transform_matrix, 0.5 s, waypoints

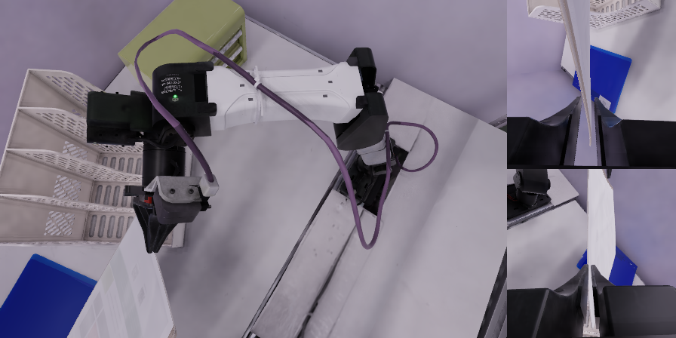R 274 106 316, -51 84 -21, 61 52 59, 4. L 171 276 322, 79 -29 -54, -61 -29 -74, 16. Camera 150 21 736, 14 -21 -97, -85 -53 -1
right matrix: -0.606 0.614 -0.506 0.274 -0.167 0.524 0.835 0.106 0.778 0.591 -0.215 0.316; gripper: 0.004
left matrix: -0.058 -0.609 0.791 0.171 -0.914 -0.286 -0.287 0.276 0.401 -0.740 -0.541 0.322; gripper: 0.016

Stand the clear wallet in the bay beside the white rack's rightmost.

right matrix: -0.601 0.616 -0.509 0.268 -0.169 0.524 0.834 0.101 0.781 0.588 -0.211 0.319; gripper: 0.000
left matrix: -0.056 -0.595 0.802 0.181 -0.911 -0.298 -0.284 0.272 0.408 -0.747 -0.525 0.321; gripper: 0.000
